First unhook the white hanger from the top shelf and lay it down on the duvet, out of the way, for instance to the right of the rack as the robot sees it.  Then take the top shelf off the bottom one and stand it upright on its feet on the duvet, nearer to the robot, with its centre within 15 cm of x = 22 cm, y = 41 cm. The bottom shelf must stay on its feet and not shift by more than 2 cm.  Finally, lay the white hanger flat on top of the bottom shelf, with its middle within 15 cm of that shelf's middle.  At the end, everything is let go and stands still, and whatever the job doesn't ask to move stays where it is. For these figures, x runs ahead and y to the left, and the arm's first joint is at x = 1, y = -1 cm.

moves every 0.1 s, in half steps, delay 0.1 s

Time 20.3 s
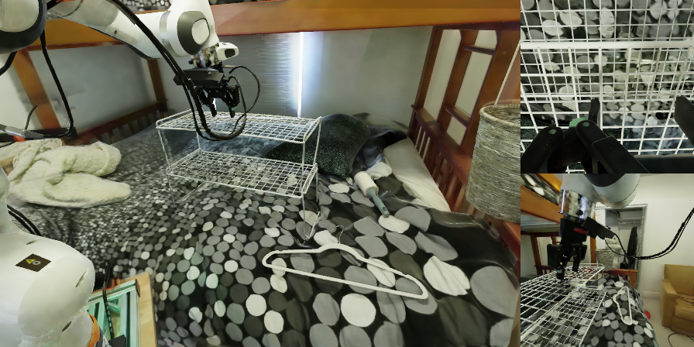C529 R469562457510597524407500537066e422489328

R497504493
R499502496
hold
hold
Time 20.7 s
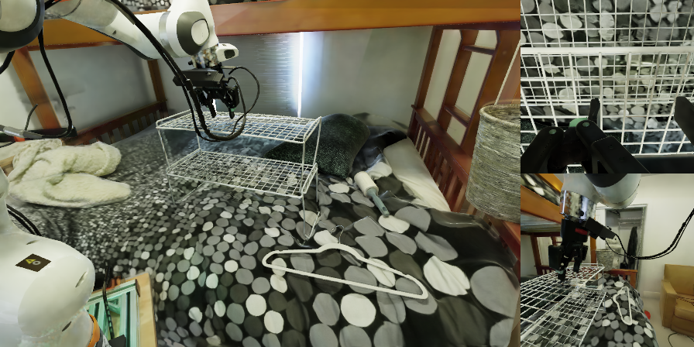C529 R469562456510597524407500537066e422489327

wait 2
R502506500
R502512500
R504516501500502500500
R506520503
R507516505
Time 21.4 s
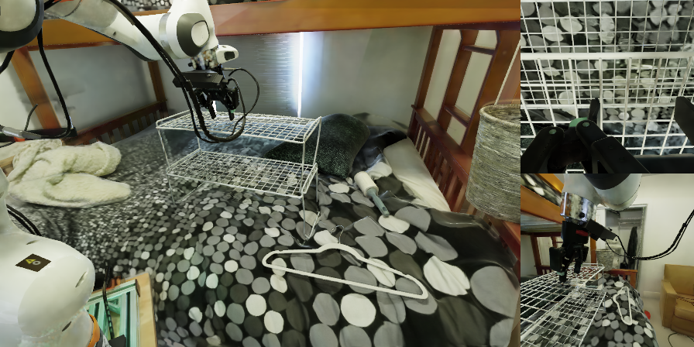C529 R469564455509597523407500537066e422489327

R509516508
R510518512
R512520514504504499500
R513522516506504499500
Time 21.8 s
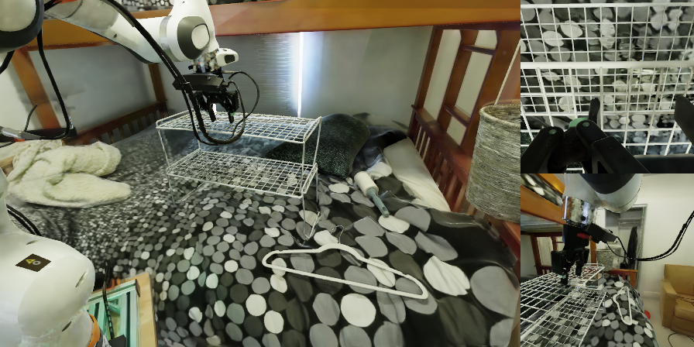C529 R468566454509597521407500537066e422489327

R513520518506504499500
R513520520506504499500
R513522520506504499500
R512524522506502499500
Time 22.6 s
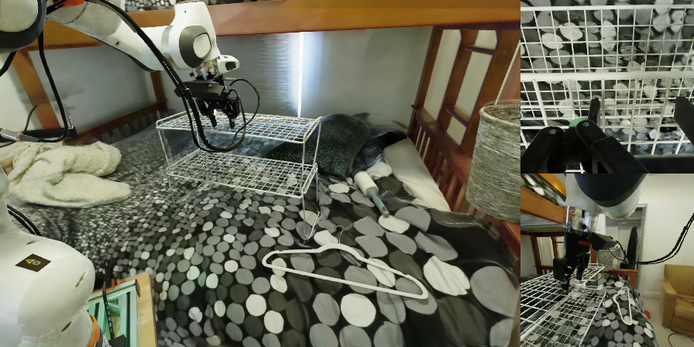C529 R469570454509597521407500537066e422489328

R516526527506502499500
R516528527506502499500
R514522525506502499500
R514522525506502499500
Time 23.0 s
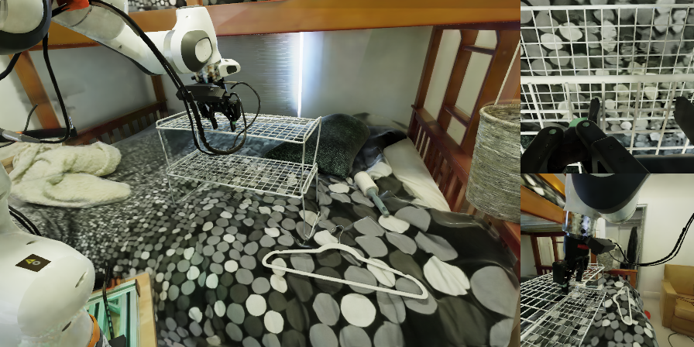C529 R469573455509597521407501537066e422489329

R512522526506502499500
R514524527506502499500
R514526527
R512524524
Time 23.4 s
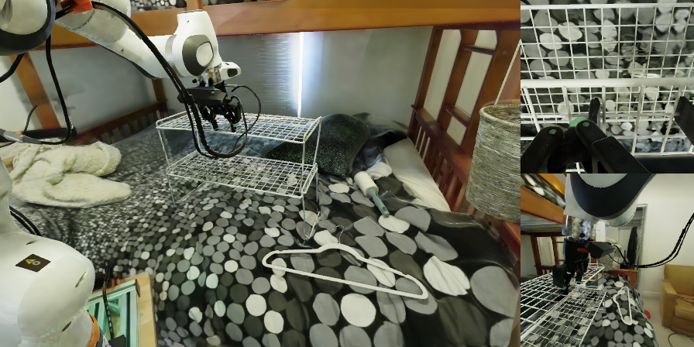C529 R469575455509597522407501537066e423489330

R512518522
R512512522
R510508522504502499460
R510506522504502499460
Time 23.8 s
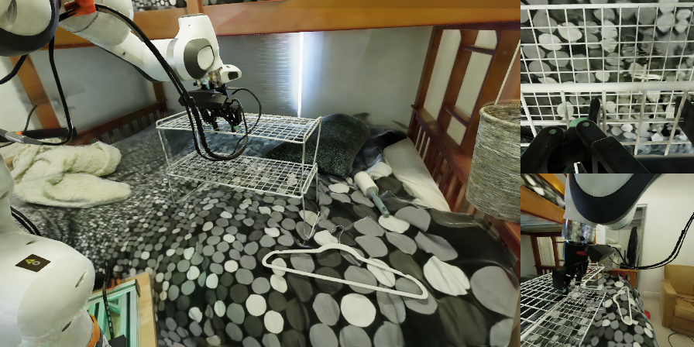C529 R470577455509597522407501537066e423490331

R509508520504502499460
R508506515502502500460
R508506515502502500460
R506508513502502500460
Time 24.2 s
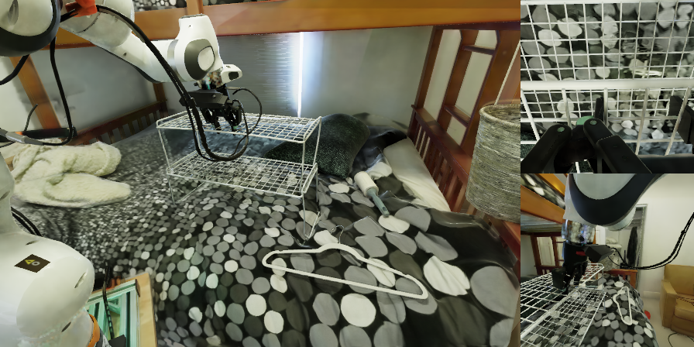C529 R470577457510597523407501537057e423490331

R506508513
R506508511
R504508511
R504508511
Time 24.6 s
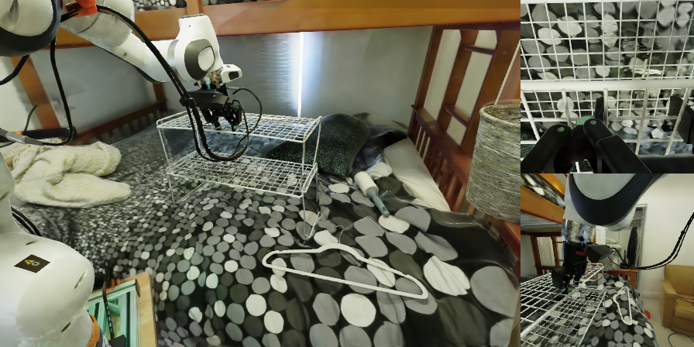C529 R470576457510597524407501537057e423490331

R505508509
R505508509
R505508509
R505508509
R505508509
R505508509
R505508509
R505508509
R505508509500502500514
R505508509500502500509
R505508509500502500509
R505508509
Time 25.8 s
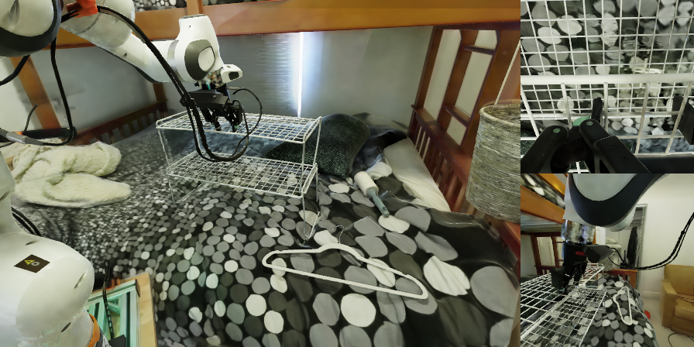C529 R471577457510597524407500538064e423490331

R501500504
R497492504
R498488502
R498490498
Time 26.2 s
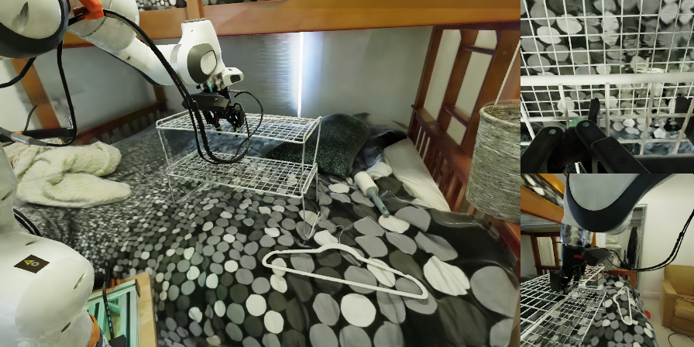C529 R471578459510597524408500538066e424490333

R499496494
R497498491
R497500491
R499500494
R499500496
hold
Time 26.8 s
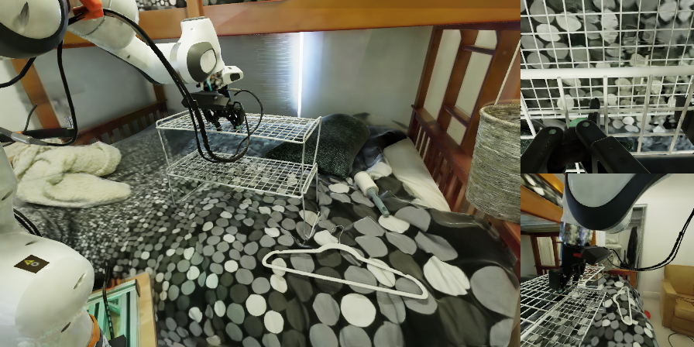C529 R471578459510596524408500538066e424490333

hold
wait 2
R500498498500500500460
R500498498500500500460
R500500498500500500460
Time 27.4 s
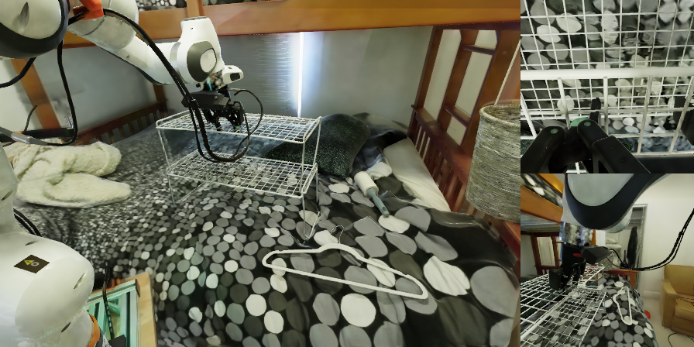C529 R471578459510597524408500538060e424490333

R500500498500500500460
R500500498500500500460
R500500498500500500460
hold
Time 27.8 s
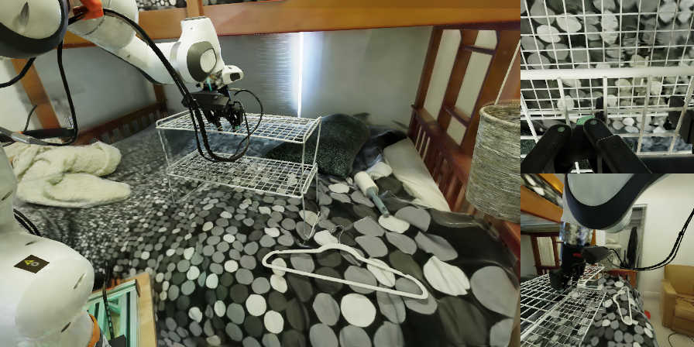C529 R471578459510597524408500538057e424490332

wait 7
R502498500513500494490
R501496504526500488490
R503494507541500485490
R501492504548500480490
R500492500550500480490
R498490498552500480490
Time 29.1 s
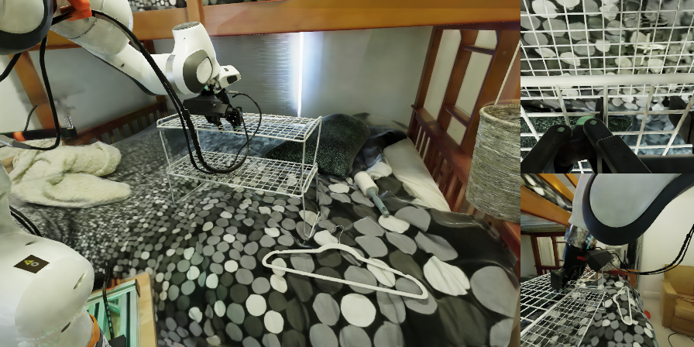C529 R472577461516592536408500538057e423489329

R499484496552500480490
R499476496552500480490
R499448496541500485490
R499420496532500489490
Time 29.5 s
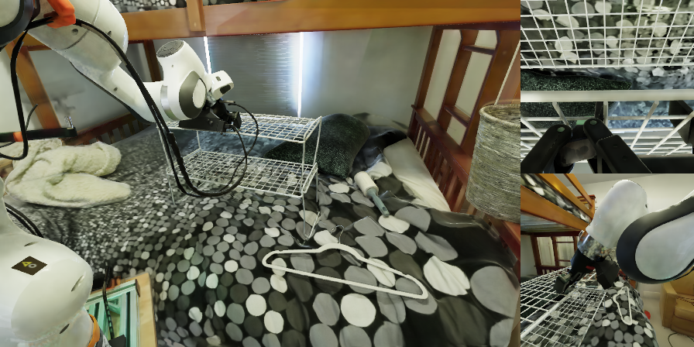C529 R472577461525578557408501539057e421488324

R500390500524500492490
R499364504523500494490
R500380502521500493490
R497408504517500495490
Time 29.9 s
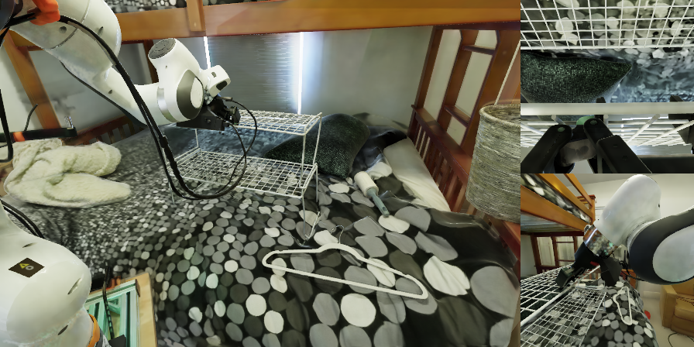C529 R473569461527573563408501539057e420487320

R497436506512500498490
R497456506511498498490
R499462508510500500490
R499462508511498498490
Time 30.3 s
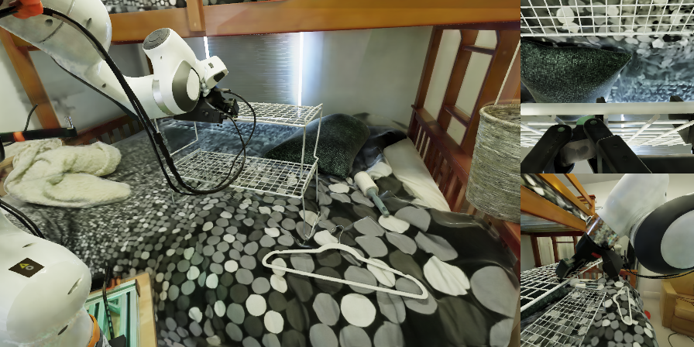C529 R472564460528571564408501539057e418486317

R499462508511498498490
R498468510510498500490
R499478508508498499490
R499490506
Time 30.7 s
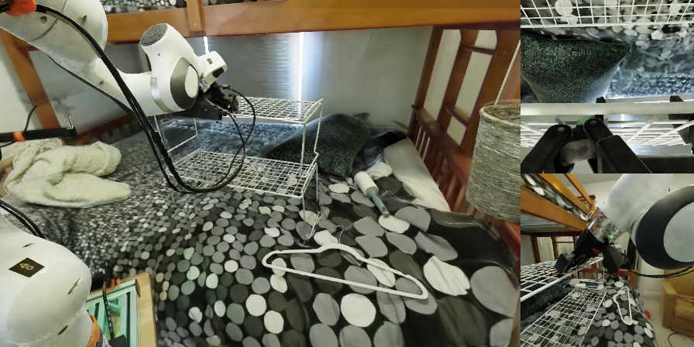C529 R472560461528569567408500539057e418486315

R501500504
R502506502
R502508500
R502508502
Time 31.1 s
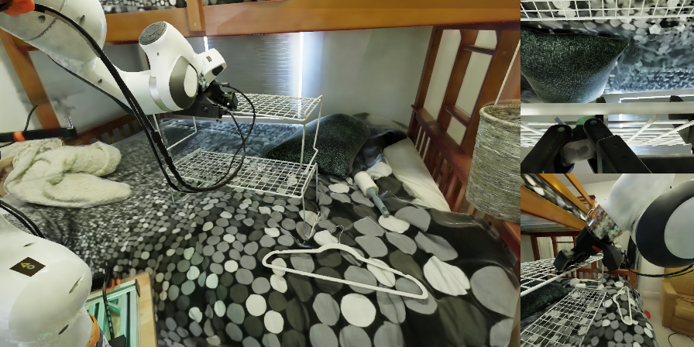C529 R472558461528568568408500538057e418486315

R500508502
R500506502
R500504502
hold
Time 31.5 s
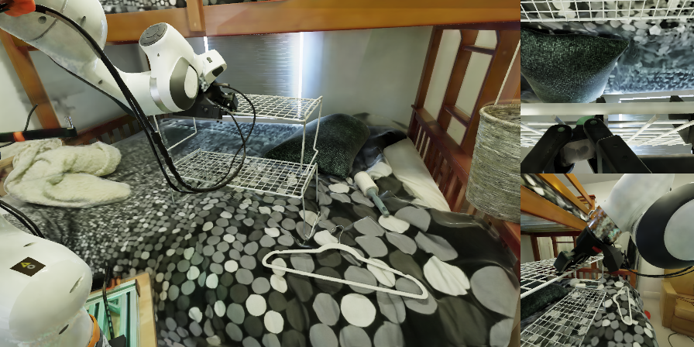C529 R472559461528568568408500538057e418486315

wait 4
R492502488500502500490
R484502477500504500490
R467506458500508500490
R454506437500512500490
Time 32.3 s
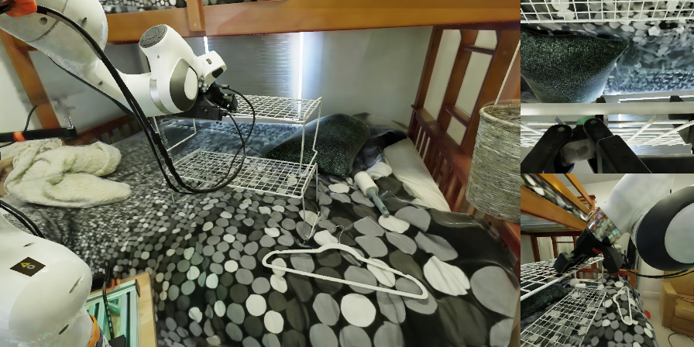C529 R471560461528568568408500538057e417486315

R442506413500516498490
R435504394500520498490
R431506383501522496490
R432506377501522496490
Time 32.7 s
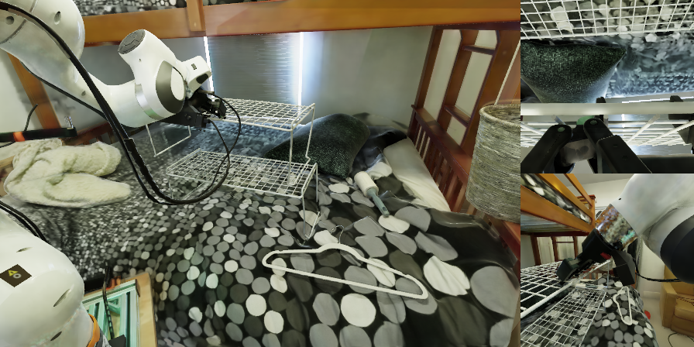C529 R462562454530568567410499543057e411486309

R433510379501524496490
R437512382499524494490
R440514388499526494490
R443516395497526493490
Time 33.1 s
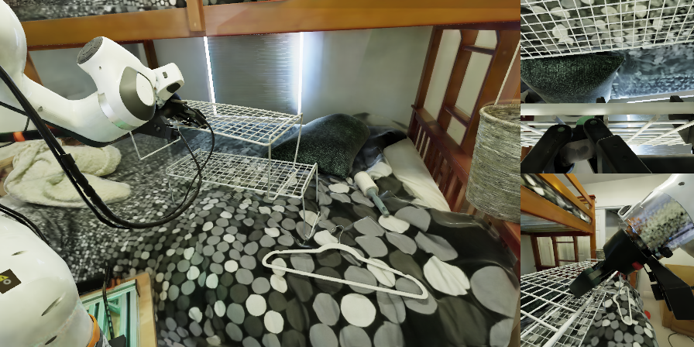C529 R449564442533567566412497548057e399488296

R445516404497526493490
R446516410497526493490
R443516419499526494490
R438516425499526494490
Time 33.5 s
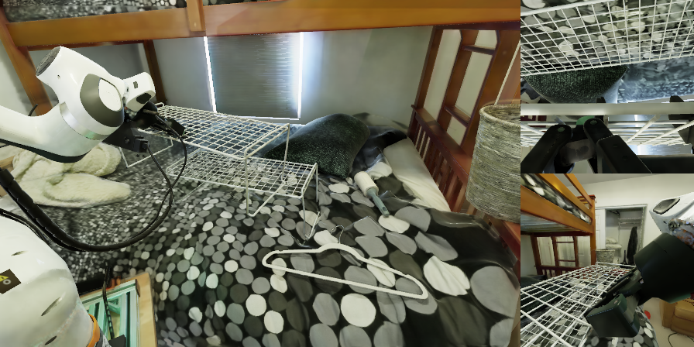C529 R437567432538568563415498553057e389493285

R436518432499526494490
R437520439499526494490
R442524446499522496490
R445528452497520495490
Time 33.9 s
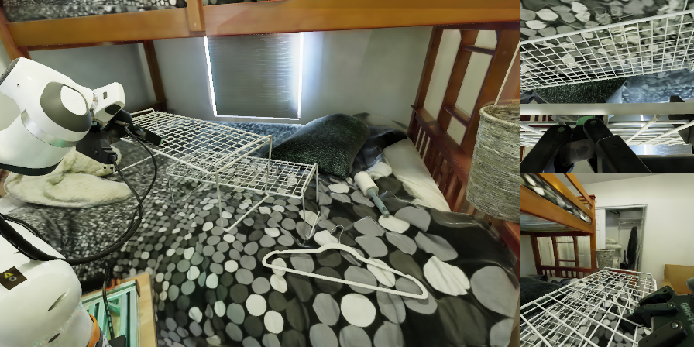C529 R423571426542568560419498558057e382499277

R449538455496516497490
R452544459494512499490
R457554464492506501490e507504485
R463562467490500500490
